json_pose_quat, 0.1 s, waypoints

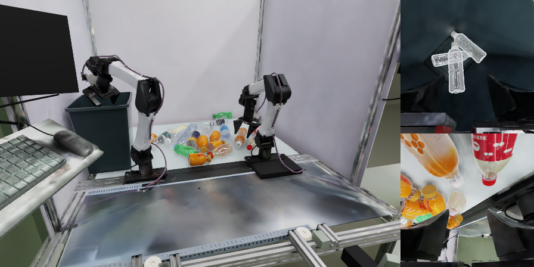R 162 -243 111, -2 11 -99, -81 -58 -5, 76. L 212 476 318, 59 31 -75, 68 -69 25, 85. Camera -994 251 608, 91 -19 -37, -22 -98 -2
{"right": {"position": [0.162, -0.243, 0.111], "rotation": [0.046, -0.889, 0.454, 0.035], "gripper": 0.076}, "left": {"position": [0.212, 0.476, 0.318], "rotation": [0.018, -0.847, -0.394, -0.356], "gripper": 0.085}}

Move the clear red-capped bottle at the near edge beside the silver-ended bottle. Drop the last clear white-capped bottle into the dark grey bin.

{"right": {"position": [0.153, -0.206, 0.114], "rotation": [0.045, -0.852, 0.520, 0.044]}, "left": {"position": [0.224, 0.471, 0.325], "rotation": [-0.008, -0.849, -0.359, -0.387], "gripper": 0.086}}
